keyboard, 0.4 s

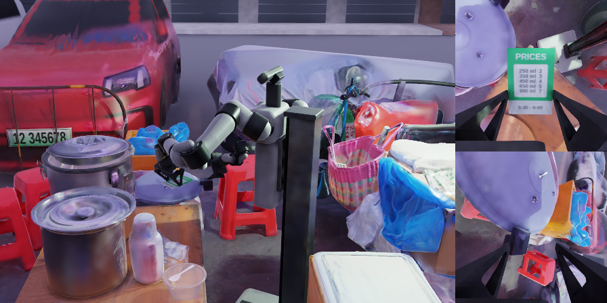R -97 905 2217, -68 61 42, -29 -74 60, 81. L -230 838 1933, 25 93 27, 73 0 -68, 79. Base. Camera 999, 0 34 94, 100 0 0

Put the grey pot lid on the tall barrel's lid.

R> d20 f26 w3 k3 e8 j1 L> d23 f44 s30 k1 j1 x7
